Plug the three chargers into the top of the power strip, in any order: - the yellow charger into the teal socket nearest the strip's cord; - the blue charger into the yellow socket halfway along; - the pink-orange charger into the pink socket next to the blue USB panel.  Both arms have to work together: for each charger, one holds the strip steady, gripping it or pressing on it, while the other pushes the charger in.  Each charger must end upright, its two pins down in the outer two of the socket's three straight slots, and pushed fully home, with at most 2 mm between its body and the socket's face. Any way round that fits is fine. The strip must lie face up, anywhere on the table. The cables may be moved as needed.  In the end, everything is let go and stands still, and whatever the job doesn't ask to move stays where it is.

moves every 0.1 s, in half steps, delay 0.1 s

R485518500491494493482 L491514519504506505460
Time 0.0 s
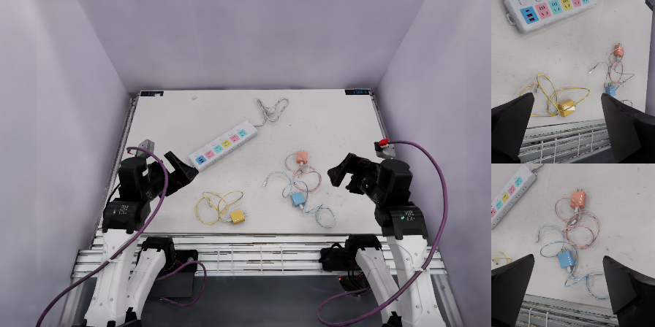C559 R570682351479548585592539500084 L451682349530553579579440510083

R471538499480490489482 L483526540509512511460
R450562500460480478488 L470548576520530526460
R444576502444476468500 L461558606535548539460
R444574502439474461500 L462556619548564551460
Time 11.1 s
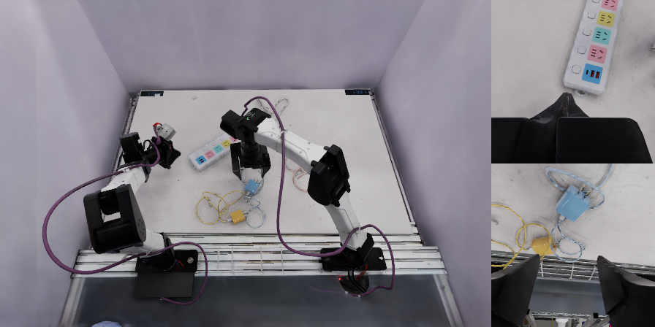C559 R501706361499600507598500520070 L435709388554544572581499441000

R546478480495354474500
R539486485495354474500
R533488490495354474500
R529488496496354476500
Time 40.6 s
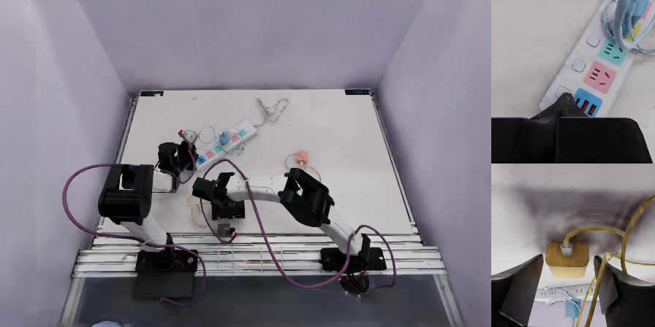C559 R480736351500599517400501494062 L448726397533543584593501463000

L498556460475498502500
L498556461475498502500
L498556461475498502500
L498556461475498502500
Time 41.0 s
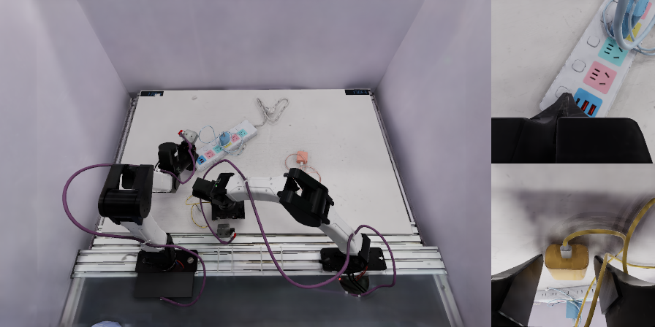C559 R480737351500599517400501495062 L448726397533543584593501463000

R500498500500500500460 L498556461475498502500
R500498500500500500460 L498556461475498502500
R500498500500500500460 L498556461475498502500
R500498500500500500460 L498556460475498502500
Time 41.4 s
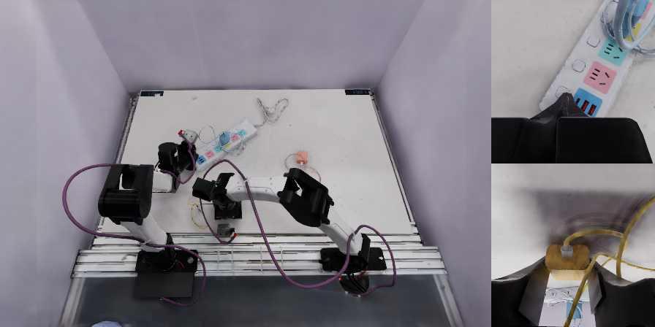C559 R480737351500599517400501495042 L448726397533543584593501463000

R500498500500500500460 L498556461475498502500
R500500500500500500460 L498556461475498502500
L498556461475498502500
L498556461475498502500
L498556461475498502500
L498556460475498502500
R503472503 L498556461475498502500
R509444507 L498556461475498502500
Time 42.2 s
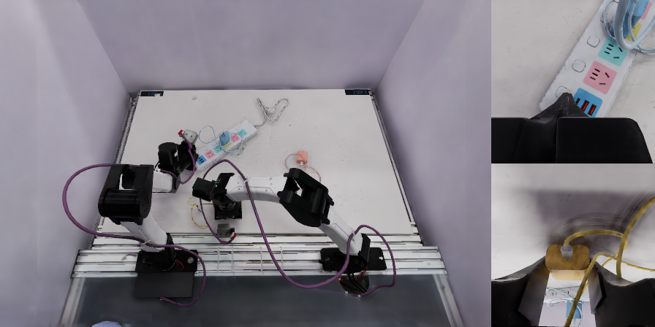C559 R480737351500599517400501495042 L448726397533543584593501463000

R520412522493522518490 L498556461475498502500
R530380535486544539490 L498556461475498502500
R532362549484564559490 L498556460475498502500
R538364558480576570490 L498556461475498502500
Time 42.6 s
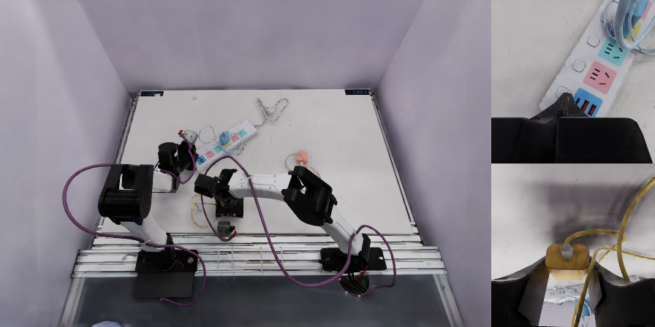C559 R482734351500599515400500501042 L448726397533543584593501463000

R527388558480578574490 L498556461475498502500
R514414553477578578490 L498556461475498502500
R505430552477578578490 L498556461475498502500
R500430555477578582490 L498556460475498502500
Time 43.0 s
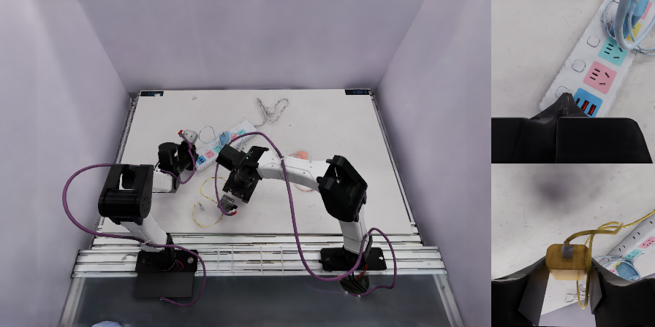C559 R493719361475596511414473544042 L448726397533543584593501463000

R491420565480580585490 L498556460475498502500
R486414569484580588490 L498556461475498502500
R481412576486580589490 L498556461475498502500
R480412579486580589490 L498556461475498502500
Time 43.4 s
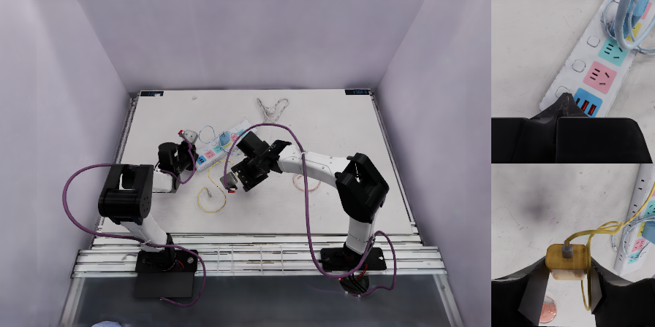C559 R498716369454587516450460577042 L448726397533543584593501463000

R478412586489580590490 L498556460475498502500
R478410590489580590490 L498556461475498502500
R477408597492580591490 L498556461475498502500
R477404602493580590490 L498556460475498502500
